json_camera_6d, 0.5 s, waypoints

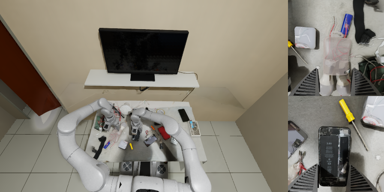R -67 340 1278, -1 59 81, -99 -14 9, 64. L -269 297 1208, -2 62 79, -96 -23 16, 75. Camera 1247, 3 -66 -75
{"right": {"position": [-0.067, 0.340, 1.278], "rotation": [-0.169, 0.793, -0.585, -0.985, -0.143, 0.091], "gripper": 0.064}, "left": {"position": [-0.269, 0.297, 1.208], "rotation": [-0.278, 0.755, -0.594, -0.961, -0.229, 0.158], "gripper": 0.075}}

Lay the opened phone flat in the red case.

{"right": {"position": [0.081, 0.343, 1.274], "rotation": [0.259, 0.806, -0.532, -0.956, 0.134, -0.263], "gripper": 0.056}, "left": {"position": [-0.269, 0.297, 1.208], "rotation": [-0.277, 0.755, -0.594, -0.961, -0.229, 0.157], "gripper": 0.076}}
